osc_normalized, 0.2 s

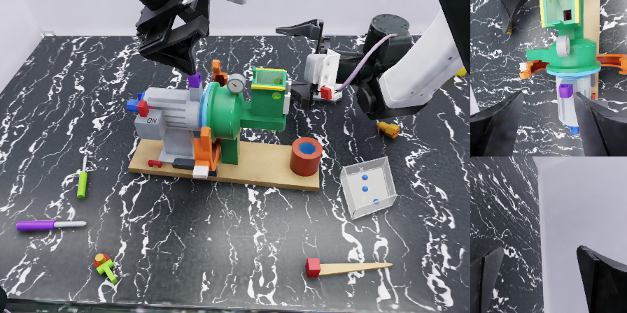R 495 -50 106, 14 99 1, 34 -6 94, 90. L 324 72 228, 19 -59 -78, -93 16 -34, 62. Camera -104 -8 483, 67 5 -74, 6 -100 -2

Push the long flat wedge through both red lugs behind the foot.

[0.000, 0.000, 0.000, 0.000, 0.000, 0.000, -0.99, -0.128, -0.102, 0.060, 0.103, -0.043, -0.181, -0.15]
